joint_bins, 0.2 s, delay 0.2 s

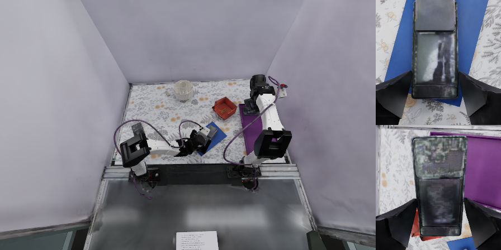R joints -7 89 84 -56 33 72, 358 -412 219, 35 -59 -72, -93 -15 -33, 76. L joints -71 98 48 5 -24 -21, 188 -61 45, 60 -48 -64, -63 -77 0, 76. Camera -179 -20 952, 49 4 -87, -3 -100 -6

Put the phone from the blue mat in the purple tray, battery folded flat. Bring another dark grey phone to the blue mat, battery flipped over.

120 148 122 133 128 129 159 128 128 128 128 127 129 157
